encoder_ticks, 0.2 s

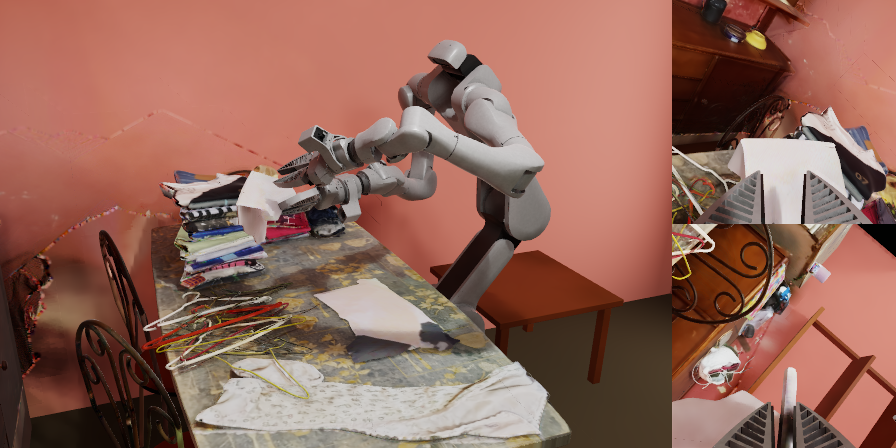R joints -59 -3 -44 -122 -141 0 38, 552 108 338, 96 27 -8, -12 65 75, 14. L joints 25 72 3 -103 -113 63 -6, 571 170 440, 52 -76 -40, -50 -65 57, 29. Camera 977 1687 888, -32 -88 -34, -94 34 0
1371,2019,1550,657,447,2049,2476,14,2335,2863,2080,877,761,2768,1981,29

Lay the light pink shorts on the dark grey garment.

1277,1946,1558,577,446,1988,2435,0,2451,2920,1961,890,847,2810,1824,30
